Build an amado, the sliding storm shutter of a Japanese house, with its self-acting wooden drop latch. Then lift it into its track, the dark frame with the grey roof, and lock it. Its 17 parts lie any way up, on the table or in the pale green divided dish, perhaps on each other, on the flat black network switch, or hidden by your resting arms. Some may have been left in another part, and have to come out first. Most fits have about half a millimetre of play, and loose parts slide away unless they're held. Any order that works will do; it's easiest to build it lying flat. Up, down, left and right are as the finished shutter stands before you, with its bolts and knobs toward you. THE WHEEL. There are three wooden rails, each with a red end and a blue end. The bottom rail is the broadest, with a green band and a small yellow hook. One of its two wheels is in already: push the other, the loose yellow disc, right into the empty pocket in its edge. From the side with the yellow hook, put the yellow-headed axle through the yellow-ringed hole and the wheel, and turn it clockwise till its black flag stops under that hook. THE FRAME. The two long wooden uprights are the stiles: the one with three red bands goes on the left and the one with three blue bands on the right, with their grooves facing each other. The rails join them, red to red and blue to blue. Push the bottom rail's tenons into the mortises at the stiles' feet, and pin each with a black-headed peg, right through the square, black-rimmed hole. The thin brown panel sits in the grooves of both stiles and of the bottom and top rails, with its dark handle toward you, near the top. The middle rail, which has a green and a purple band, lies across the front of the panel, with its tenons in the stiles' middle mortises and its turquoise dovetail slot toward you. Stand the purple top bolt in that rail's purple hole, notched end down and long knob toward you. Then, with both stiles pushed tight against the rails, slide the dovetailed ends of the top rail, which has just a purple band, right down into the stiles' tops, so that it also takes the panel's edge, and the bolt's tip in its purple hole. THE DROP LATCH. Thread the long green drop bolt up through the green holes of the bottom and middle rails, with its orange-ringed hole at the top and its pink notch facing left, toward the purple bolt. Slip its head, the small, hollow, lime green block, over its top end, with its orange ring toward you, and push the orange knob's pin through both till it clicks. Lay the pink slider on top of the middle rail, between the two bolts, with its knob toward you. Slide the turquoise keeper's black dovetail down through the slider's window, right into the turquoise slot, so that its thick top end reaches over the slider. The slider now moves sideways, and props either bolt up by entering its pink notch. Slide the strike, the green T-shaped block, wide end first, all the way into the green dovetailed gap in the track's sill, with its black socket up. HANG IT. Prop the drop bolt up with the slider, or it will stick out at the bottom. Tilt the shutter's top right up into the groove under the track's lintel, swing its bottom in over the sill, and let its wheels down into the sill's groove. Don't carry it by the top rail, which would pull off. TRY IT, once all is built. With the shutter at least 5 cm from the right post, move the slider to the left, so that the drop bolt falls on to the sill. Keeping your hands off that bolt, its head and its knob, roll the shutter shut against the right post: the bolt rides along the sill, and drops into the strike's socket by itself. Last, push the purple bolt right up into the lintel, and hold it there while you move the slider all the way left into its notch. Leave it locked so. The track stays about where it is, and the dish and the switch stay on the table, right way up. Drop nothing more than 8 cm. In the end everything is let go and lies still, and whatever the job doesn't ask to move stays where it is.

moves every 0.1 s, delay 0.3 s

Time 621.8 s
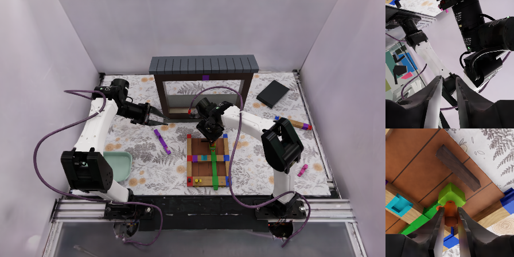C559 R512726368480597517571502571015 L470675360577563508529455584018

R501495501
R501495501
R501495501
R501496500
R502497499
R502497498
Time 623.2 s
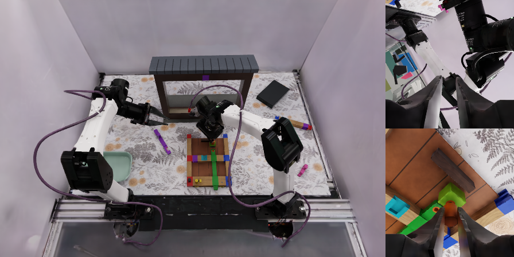C559 R513726369481596518571501571015 L470675360577563508529455584018

R500498500
hold
hold
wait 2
L506510480509512504500
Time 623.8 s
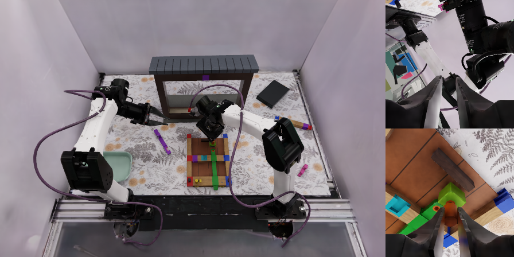C559 R512725369480596518571501571015 L470675360577563508529455584018

L513520460518525508500
L518530444526536512500
L518532439533542513500
L514533447536544512500
L511535456537544511500
L509537464536545510500
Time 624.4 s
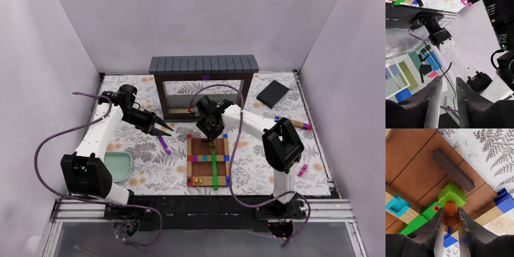C559 R512725369480596518571501571015 L475680348574567498549448571018

L508538469536546509500
L507536475535547507507
L508535480535547506507
L508533486534548504510
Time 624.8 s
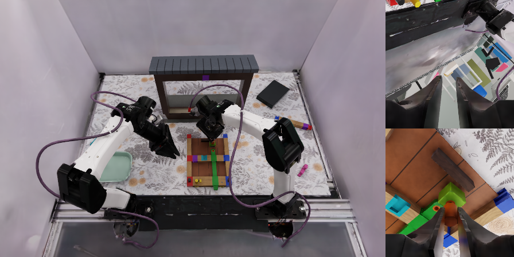C559 R512725369480596518571501571015 L481690329563576485577439519018

L509533491533548503505
L509532496532549502508
L511533501531550503505
L512532505529551502509
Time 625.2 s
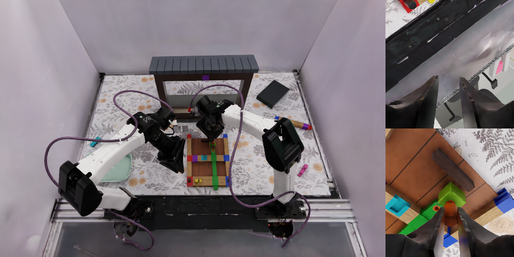C559 R512725369480596518571501571015 L484698320553582479577443471028

L514530508528551502506
L517526513528552500508
L521521517527553498500
L525516521526554496500
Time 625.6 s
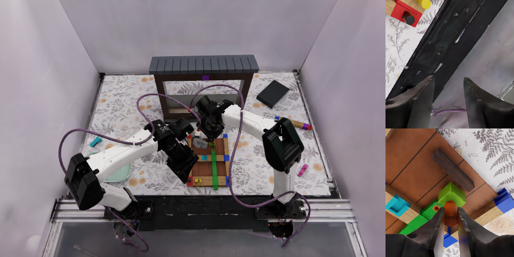C559 R512725369480596518571501571015 L487708315537590475548459423039

L527514524525554496500
L529514525524555496500
L530513526523556497500
L532512527522557497500
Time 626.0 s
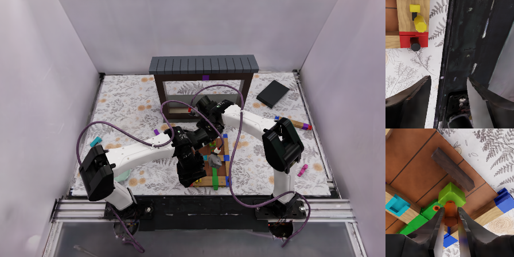C559 R513725369480596518571501571015 L490714315526594476509473404043

L533511528521557498500
L534510528520557498500
L535509528519558499500
L535508528518558500500
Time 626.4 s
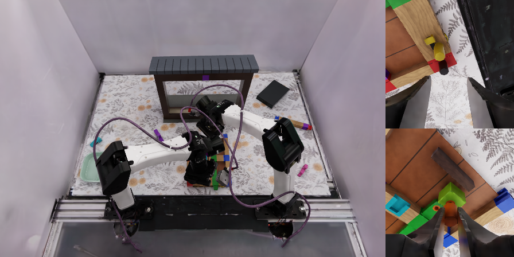C559 R513725369480596518571501571015 L498720320514597481453490412043

L535507528517559501500
L536507528517559502500
L535507527516559504500
L525504520513544503500
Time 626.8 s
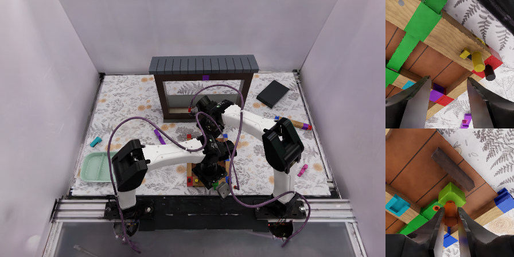C559 R513725369480596518571501571015 L507723326508599488419499442043

L515500514509529503500
L505497508506516502500
L503496506505509501500
L502496505504505501500
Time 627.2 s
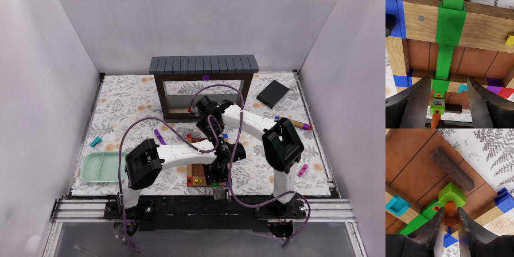C559 R513725369480596518571501571015 L515727331503600496401502486043

L502497504503504501500
L502497503503502501500
L501498502
hold
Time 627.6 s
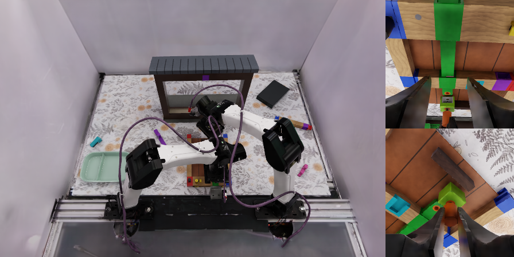C559 R513725369480596518571501571015 L516726333502600498400502495043

L498502500
L498502500
hold
hold
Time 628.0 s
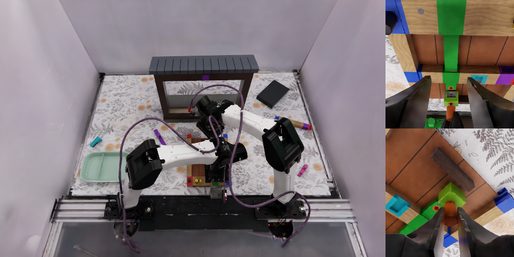C559 R513725369480596518571501571015 L517725333502600501400502497043

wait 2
L500508499
L500515498
L500520498
L500524497
L500524497
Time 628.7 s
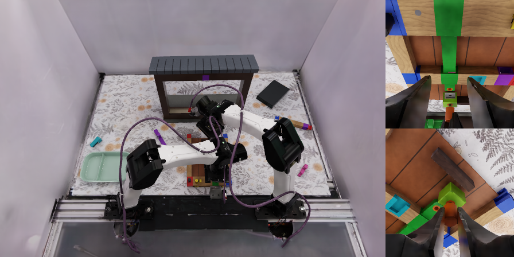C559 R513725369480596518571501571015 L516726333501600501400501497043

L501520498499500499500
L501517498
L501515499
L500515498
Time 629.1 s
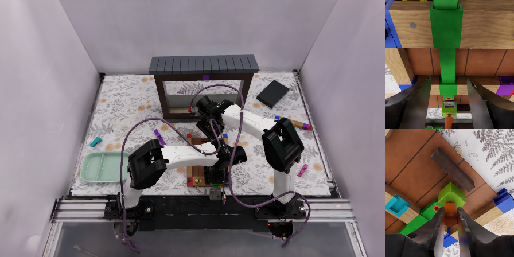C559 R513725369480596518571501571015 L516731333500600501400500497043

L500516498
L499515498
L499513498
L499510498
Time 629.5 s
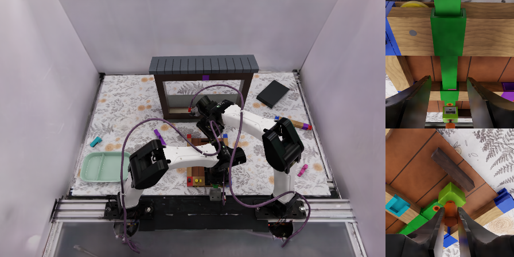C559 R513725369480596518571501571015 L516733333500600501400500497043

L499508498
L499508498
L498508498
L498507498
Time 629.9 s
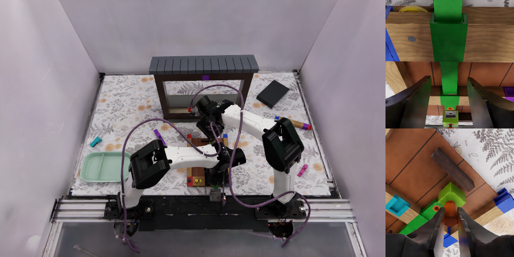C559 R513725369480596518571501571015 L517735333501600501400501497043

L500504498
L501502499
hold
hold
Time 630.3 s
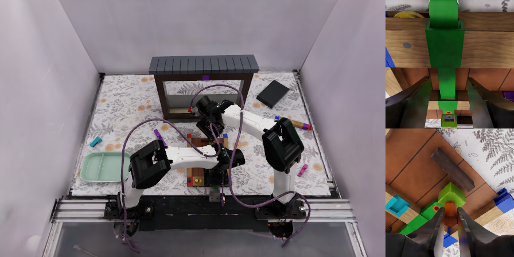C559 R513725369480596518571501571015 L516736333500600501400500497043

hold
hold
hold
L499500500500500501460
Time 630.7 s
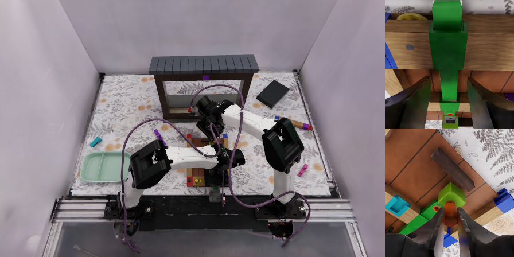C559 R513725369480596518571501571015 L516737333501600500400501497043

L499500500500500501460
L499500500500500501470
L500499500500500501484
L500499500500500501484
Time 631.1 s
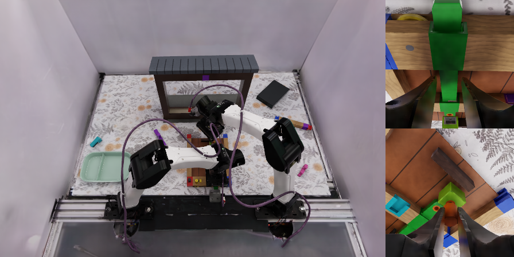C559 R513725369480596518571501571015 L516737333501600500400501497024

L500500500500500501484
hold
hold
hold
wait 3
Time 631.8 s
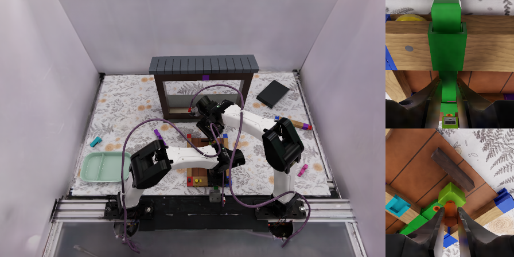C559 R513725369480596518571501571015 L516737333501600500400501497017

hold
L500499502
L500499503
L500499505
L500499506
L501499507
L501499508
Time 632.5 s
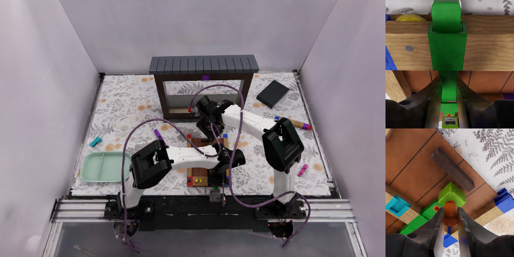C559 R513725369480596518571501571015 L516737333500600499400500497017

L501499510
L502499511
L502499511
L502499510
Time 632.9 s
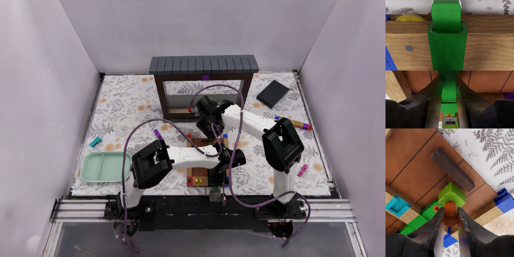C559 R513725369480596518571501571015 L516737333499600499400499497017

L502499508
L502499508
L502499507
L502499505
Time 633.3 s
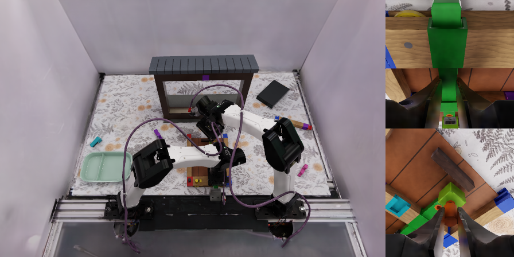C559 R513725369480596518571501571015 L516737334499600499400499497017

L502499502
L502499501
L502499500
L502499500
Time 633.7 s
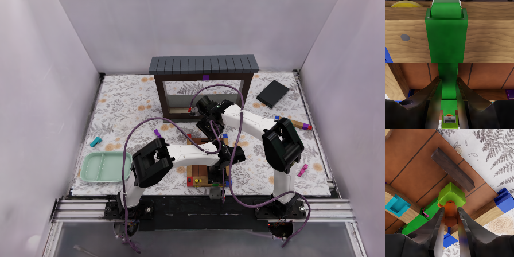C559 R513725369480596518571501571015 L516737335499600499400499497017

hold
R500501500
R500502500
R501504500
R501505500
R501504500
R501503500
R501502500
hold
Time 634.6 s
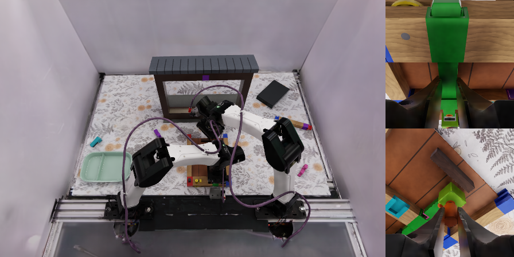C559 R513726369480596518571501571015 L516737335500600499400500497017

hold
hold
hold
hold
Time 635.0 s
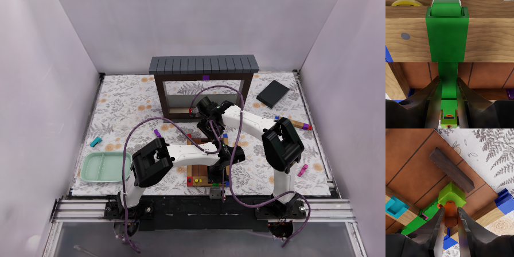C559 R513726369480596518571501571015 L516737335500600499400500497017

L500500501
L500500502
L500500503
L500500503
L500500504
L500500505
L500501505
L500500505
L500500505
L500500505
L500500504
L500500504
